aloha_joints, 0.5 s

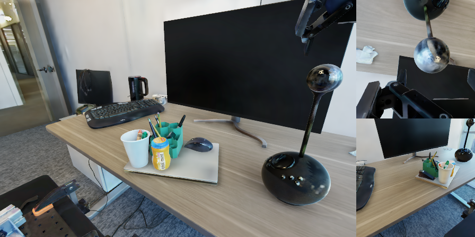R joints -32 34 5 -72 18 125 -52, 739 -326 363, 42 13 -90, -28 96 1, 86. Camera 258 -328 383, 70 61 -37, 64 -77 -3
[-0.553, 0.601, 0.085, -1.263, 0.314, 2.176, -0.914, 0.97]

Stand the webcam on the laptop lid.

[-0.535, 0.689, 0.088, -1.257, 0.302, 2.264, -0.902, 0.97]
